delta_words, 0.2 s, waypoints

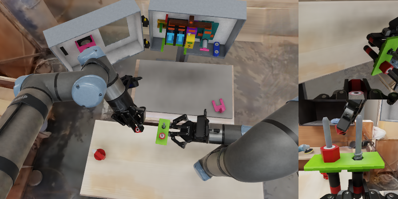R 35 823 180, -96 24 14, 14 -1 99, 16. L -64 749 170, 39 77 -51, 88 -47 -3, 25. Camera 1769, -3 94 35, 100 3 0

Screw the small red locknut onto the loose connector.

R right 0 tipaway 0 close 16 L right 49 up 43 away 8 tipnear 12 ccw 12 tipleft 14 close 25
